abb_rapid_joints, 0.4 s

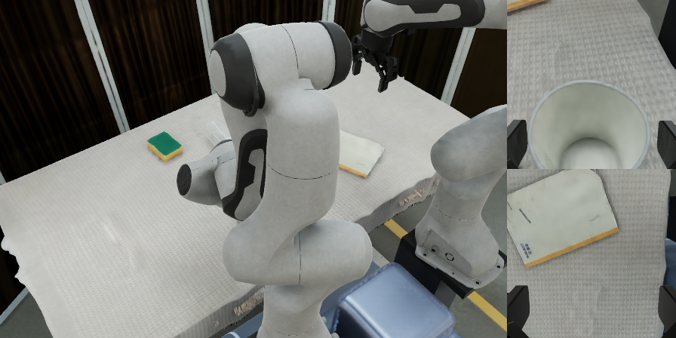R joints -1 -40 1 -153 1 113 45, 334 -248 314, -1 0 -100, -100 0 1, 85. L joints -33 10 21 -158 -85 125 119, 296 40 68, -12 -78 -62, -99 15 -1, 85. Camera -395 619 1081, 58 -41 -70, -57 -82 0
T_ROB_R: MoveAbsJ [-0.5,-39.7,0.8,-153.0,0.5,113.0,44.7], vmax, fine, tool0;
T_ROB_R: g_MoveTo 84.9;
T_ROB_L: MoveAbsJ [-33.5,10.0,21.3,-157.6,-84.8,124.7,119.5], vmax, fine, tool0;
T_ROB_L: g_MoveTo 85.0;

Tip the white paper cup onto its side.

T_ROB_L: MoveAbsJ [-33.9,12.6,20.4,-156.1,-85.6,125.5,119.8], vmax, fine, tool0;
